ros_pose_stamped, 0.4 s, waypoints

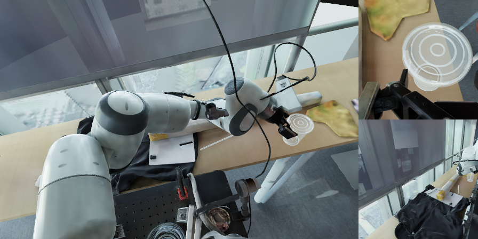R 454 -579 112, -12 -69 -71, -99 15 3, 88. Camera 44 -160 829, 61 0 -79, -16 -98 -12
pose: {position: {x: 0.4541, y: -0.5792, z: 0.1124}, orientation: {x: 0.608, y: -0.698, z: 0.238, w: 0.294}}
gripper: {position: 0.0882}

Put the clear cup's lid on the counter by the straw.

pose: {position: {x: 0.4575, y: -0.5943, z: 0.1102}, orientation: {x: 0.602, y: -0.706, z: 0.239, w: 0.287}}
gripper: {position: 0.0881}
